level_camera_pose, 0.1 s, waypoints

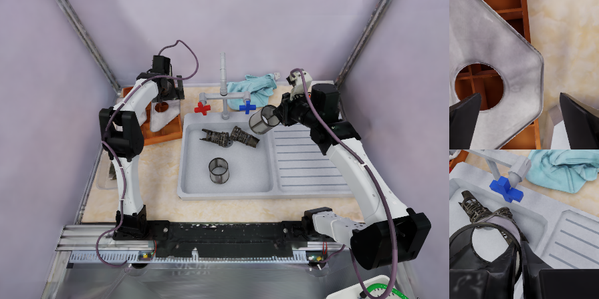R 157 580 470, -48 40 78, 87 12 48, 7. L -269 747 688, -8 79 61, 99 0 13, 87. Camera 855, -3 87 49, 100 3 0
R539645368452540578587512548007 L433687422492579561599500513087

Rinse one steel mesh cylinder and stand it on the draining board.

R565654377469560574594508533000 L433687422493580560599499513087
